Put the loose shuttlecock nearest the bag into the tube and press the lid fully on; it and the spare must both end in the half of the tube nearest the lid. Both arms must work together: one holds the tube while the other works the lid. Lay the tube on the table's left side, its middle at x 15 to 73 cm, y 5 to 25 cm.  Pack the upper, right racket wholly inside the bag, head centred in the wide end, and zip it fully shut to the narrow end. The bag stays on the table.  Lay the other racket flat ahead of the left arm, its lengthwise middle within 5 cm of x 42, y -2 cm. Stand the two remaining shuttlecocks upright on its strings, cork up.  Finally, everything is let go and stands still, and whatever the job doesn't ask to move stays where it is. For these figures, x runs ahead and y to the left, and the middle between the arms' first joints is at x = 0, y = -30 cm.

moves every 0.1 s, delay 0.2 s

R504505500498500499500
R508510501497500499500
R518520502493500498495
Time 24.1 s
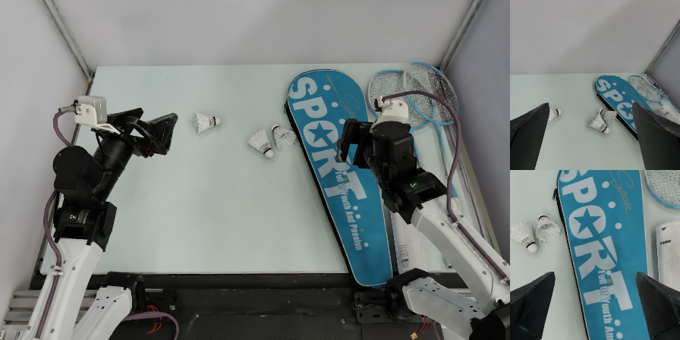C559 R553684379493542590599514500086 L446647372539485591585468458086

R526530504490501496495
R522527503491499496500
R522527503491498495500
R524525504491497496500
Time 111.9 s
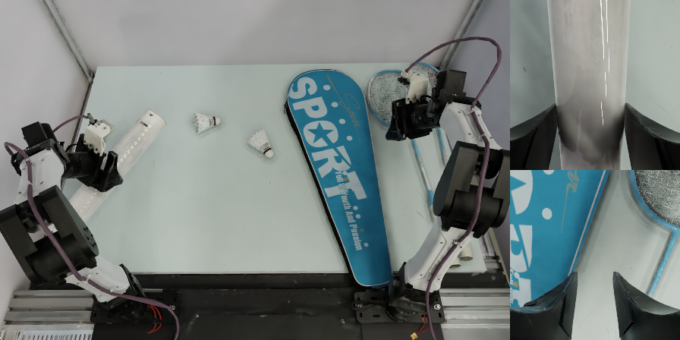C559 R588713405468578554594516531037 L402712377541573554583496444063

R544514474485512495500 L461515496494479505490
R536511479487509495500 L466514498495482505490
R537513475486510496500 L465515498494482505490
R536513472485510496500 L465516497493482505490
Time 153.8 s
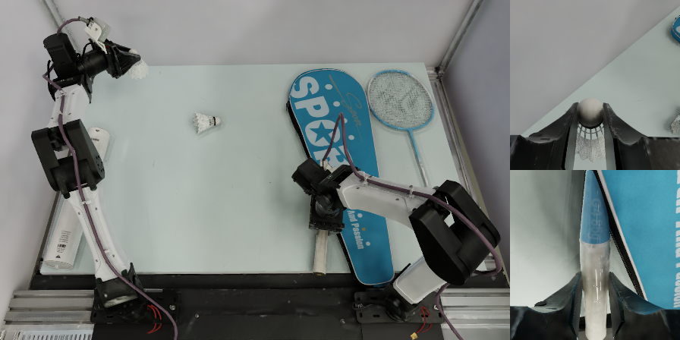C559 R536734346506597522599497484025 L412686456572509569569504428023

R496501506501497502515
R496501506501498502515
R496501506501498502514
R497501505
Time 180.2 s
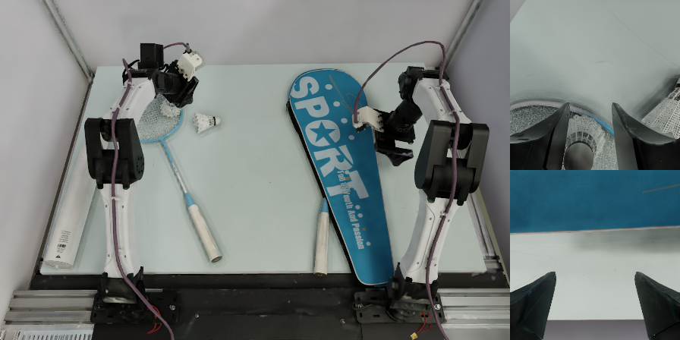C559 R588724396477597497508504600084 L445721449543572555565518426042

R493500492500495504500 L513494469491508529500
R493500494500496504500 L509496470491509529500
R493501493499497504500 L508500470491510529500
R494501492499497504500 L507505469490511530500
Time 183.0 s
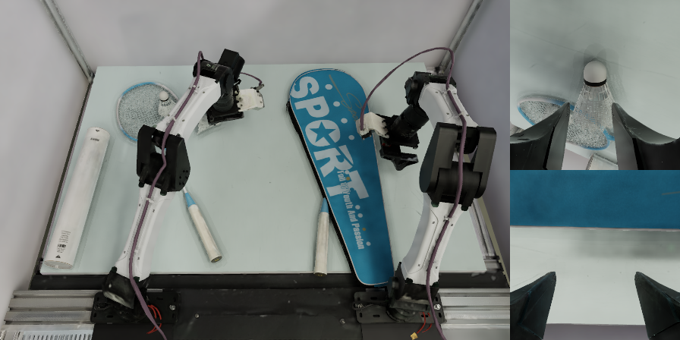C559 R587724393473596497500503600084 L464723430496594533521533408042

L499505499
L500504500
L500504501
L500504501
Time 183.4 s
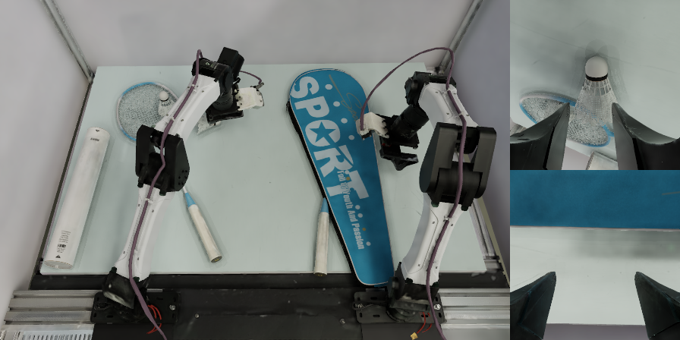C559 R587724393473596497500503600084 L464722429496594533521533408042

L500504501
L500504501
L500504501
L500504501
R500503502 L501507503
R500506503 L501510505
R498513505 L502518507
R497520507 L501528508
R498519507 L501528506
R496522507 L501528507
R495523507 L502526508
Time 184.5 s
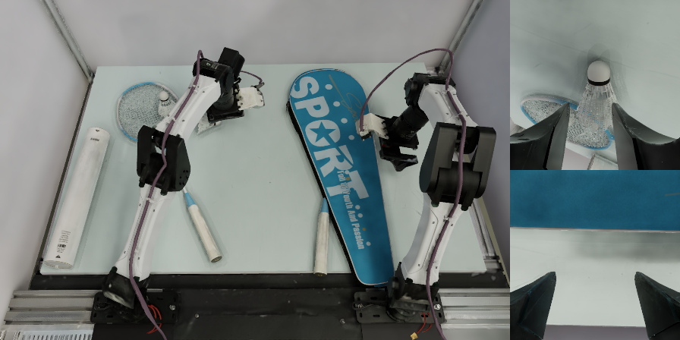C559 R587726393473596497500503600084 L464724430496594533521533408042

R494522506 L502523508
R494520505 L502523508
R495517503 L501520507
R496514502 L501518507
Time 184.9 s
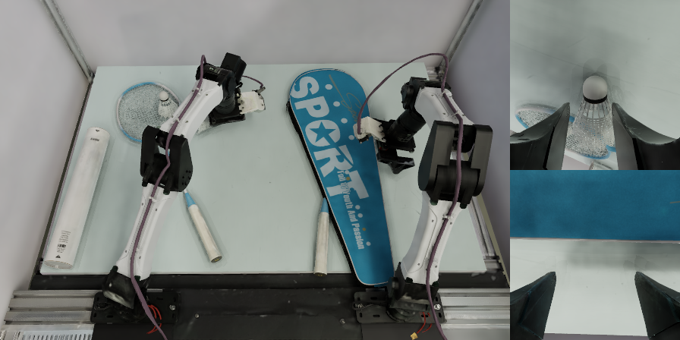C559 R586730393473596497501504600084 L465729432496595532521532408042

R496512502 L500517506
R497509502 L500517505
R496507500 L499518504
R497506501 L498519501
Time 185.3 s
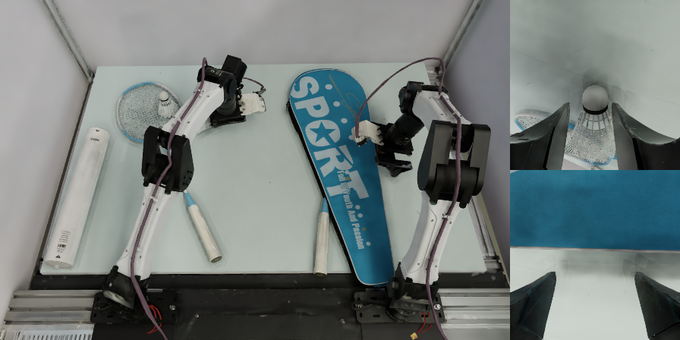C559 R586732392473596496501504600084 L465731433496594533521533408042

R497503502 L497519499
R497500505 L497520497
R497500506 L497516498
R497500505 L497513499
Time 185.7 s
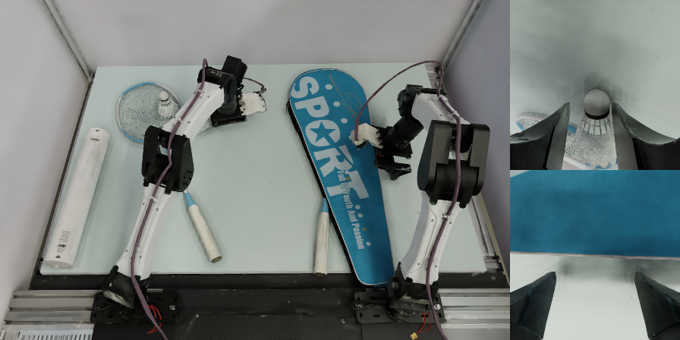C559 R586734391473596495501505600084 L466732434497594534521534408042

R497500505 L497512499
R498500504 L497512499498500500473
R499500503 L497511498498500500473
L497509499498500500480
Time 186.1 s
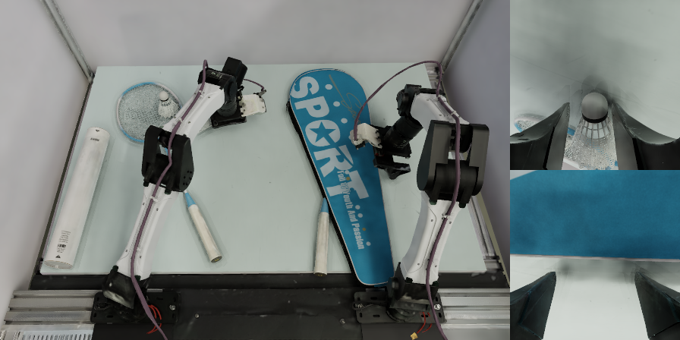C559 R585734392473596496501504600084 L466733433497594534520534408038

L498507499498500500492
L498507498498499500492
L499507497498500500492
L499507497
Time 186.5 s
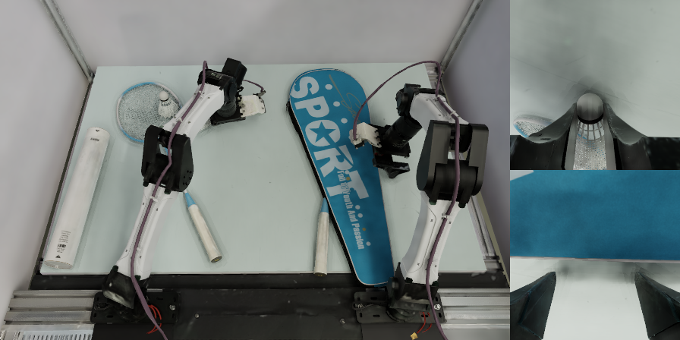C559 R585734392473596497501503600084 L465734434496594534520534408023

L499507497
L499507497
L500507497
L499506497
L500506497
L500506497
L500506497
L499506497
L500506497
L500506497
L499506497
L499506497
L500506497
L500506497
L499501494
L498496492
L496484485
L494471479
L494458482499497498490
R499500500 L494446488501496496490
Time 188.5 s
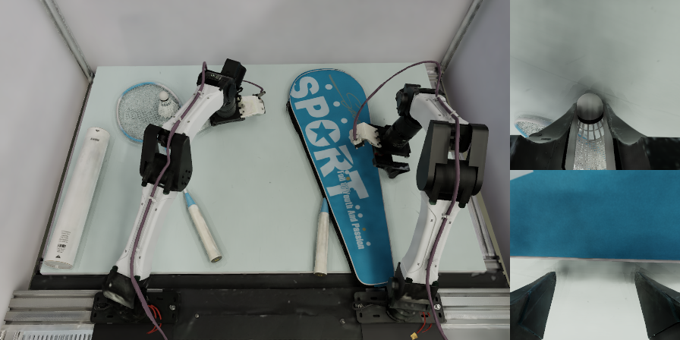C559 R585734392473596497501503600084 L465734433496594534520534408022

R494500501 L494436505508491492490
R490500501 L493426519514487487490
R491500501 L497428523516488488490
R485500502 L494430524518486486490
